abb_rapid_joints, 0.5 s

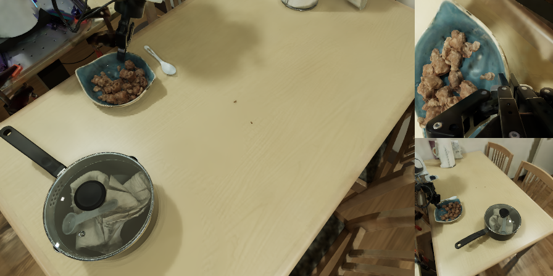R joints 76 26 -35 -151 -25 148 30, 304 118 31, 4 -57 -82, -57 66 -49, 6. Camera 841 -171 599, -28 36 -89, 78 62 1
MoveAbsJ [75.5,25.9,-35.0,-150.6,-25.1,148.4,30.1], vmax, fine, tool0;
g_MoveTo 5.8;

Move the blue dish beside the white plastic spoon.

MoveAbsJ [76.0,27.1,-35.4,-150.2,-25.6,148.5,31.0], vmax, fine, tool0;
g_MoveTo 0.4;
